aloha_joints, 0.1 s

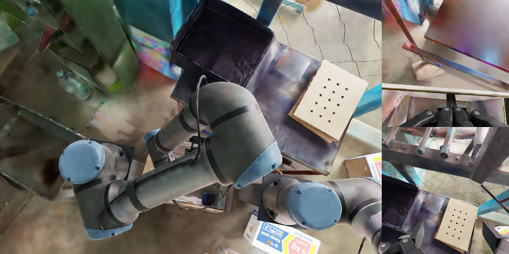R joints -74 -53 -111 -79 84 14, 367 -372 1042, 48 0 -88, 0 -100 0, 88. L joints -147 -155 -145 43 110 -61, 149 -3 406, 42 0 -91, 9 -100 4, 0. Camera 3 14 1527, 20 4 -98, 19 -98 0
[-2.566, -2.709, -2.538, 0.756, 1.915, -1.060, 0.00, -1.291, -0.932, -1.942, -1.371, 1.459, 0.244, 1.00]

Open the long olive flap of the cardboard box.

[-2.570, -2.703, -2.536, 0.748, 1.917, -1.066, 0.00, -1.291, -0.932, -1.942, -1.371, 1.459, 0.244, 1.00]
